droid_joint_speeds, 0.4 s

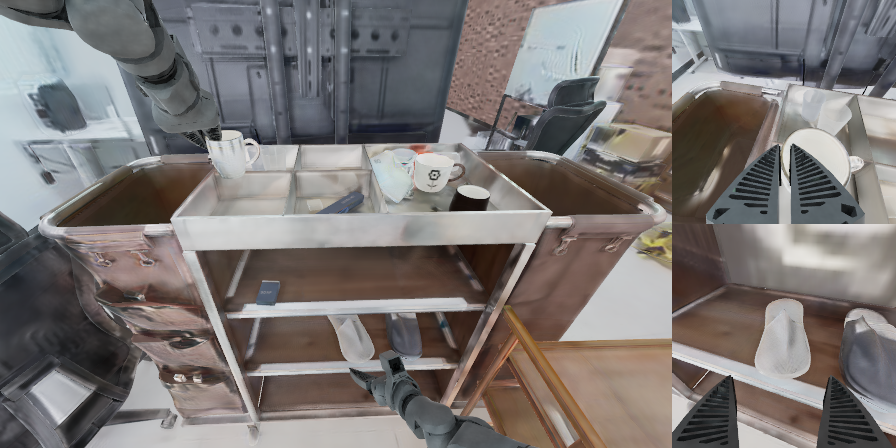R joints -40 -38 -67 -80 49 4 -23, 500 -92 -92, 73 27 -62, 35 -94 0, 118. L joints -106 53 147 -112 -158 16 52, 664 296 550, 72 13 -68, 24 -97 7, 12. Base. Camera 51 19 744, 83 -1 -56, -1 -100 0

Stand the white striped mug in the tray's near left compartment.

[0.00, 0.00, 0.00, 0.00, 0.00, 0.00, 0.00, 0.00, 0.38, 0.07, 0.18, -0.33, 0.37, -0.58, -0.11, 1.00, 0.000, 0.000, 0.000]
